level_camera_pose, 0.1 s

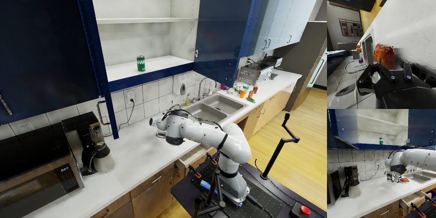R 153 949 1224, 76 50 41, -42 87 -26, 63. Camera 994, 0 52 86, 100 0 0
R538737556576550541458587474063

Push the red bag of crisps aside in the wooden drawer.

R543737560577547543459588477063
